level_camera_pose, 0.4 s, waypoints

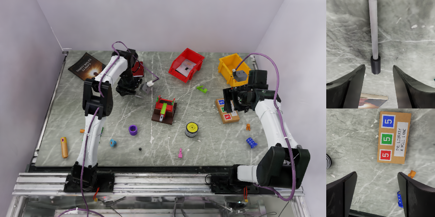R 334 801 505, -15 82 55, 96 0 27, 71. L -169 927 664, 8 100 -5, -32 -2 -95, 49. Camera 953, 3 85 52, 100 -3 0
R584700376485582555596500527071 L458732416508600495468498405049

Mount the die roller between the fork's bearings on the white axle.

L457734418507600498468500405048
